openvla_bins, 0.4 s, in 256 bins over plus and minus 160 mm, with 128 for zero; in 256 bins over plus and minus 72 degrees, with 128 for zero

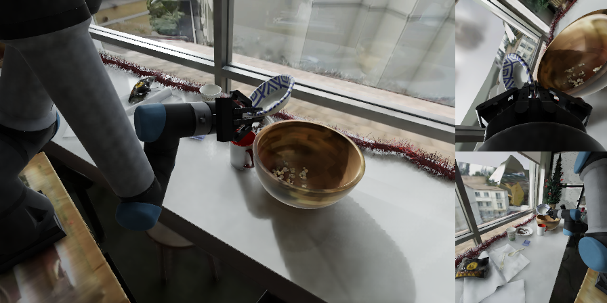R 77 -97 640, 84 -14 53, 3 98 21, 11. Camera 587, 2 -74 -67

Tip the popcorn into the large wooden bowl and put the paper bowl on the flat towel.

53 97 173 154 97 128 34
